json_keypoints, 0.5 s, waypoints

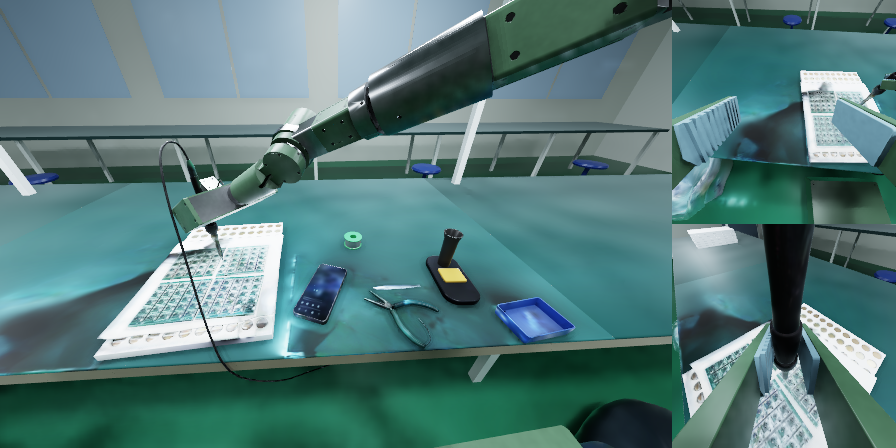R 563 212 165, 54 67 -51, 77 -64 -1, 20. L 416 469 266, 78 1 -63, 1 -100 0, 86. Base. Head -6 30. Camera 129 -7 387, 85 -11 -52, -12 -99 0
{"right": {"points": [498.1, 132.1, 226.3, 547.7, 225.0, 165.3, 578.5, 199.6, 164.8]}, "left": {"points": [322.6, 468.1, 341.4, 416.5, 415.8, 266.3, 415.5, 521.6, 266.0]}, "base": [0.0, 0.0, 0.000], "head": [-0.102, 0.523]}

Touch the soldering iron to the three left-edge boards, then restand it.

{"right": {"points": [491.9, 28.5, 285.5, 552.4, 112.9, 224.5, 567.5, 99.7, 224.5]}, "left": {"points": [322.5, 468.0, 341.3, 416.4, 416.3, 266.0, 415.5, 521.4, 266.0]}, "base": [0.0, 0.0, 0.001], "head": [-0.101, 0.522]}
